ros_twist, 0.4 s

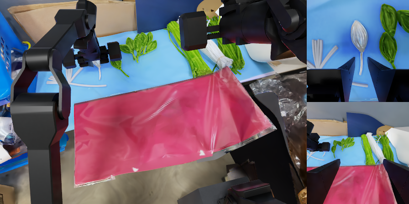R 348 -198 304, 76 1 -65, 1 -100 0, 86. L 544 97 40, 29 1 -96, 2 -100 0, 25. Camera 37 5 581, 49 -12 -86, -22 -98 1

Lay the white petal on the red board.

right_twist: {linear: {x: 0.000, y: 0.000, z: 0.000}, angular: {x: 0.00, y: 0.00, z: 0.00}}
right_gripper: {position: 0.086}
left_twist: {linear: {x: 0.006, y: -0.004, z: -0.053}, angular: {x: 0.00, y: 0.02, z: -0.01}}
left_gripper: {position: 0.025}
